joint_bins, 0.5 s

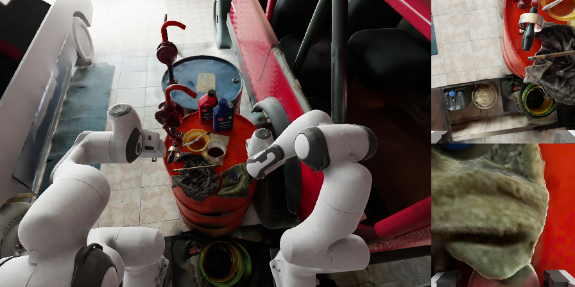R joints -4 29 15 -137 -26 163 -23, 465 -178 18, 0 0 -100, 98 22 0, 61. L joints 1 -37 0 -159 0 121 45, 330 314 297, -1 0 -100, 1 -100 0, 78. Camera -144 34 1101, 57 -1 -82, 1 -100 2

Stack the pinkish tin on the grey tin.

129 129 128 129 128 128 128 203 128 128 128 128 128 128 128 255
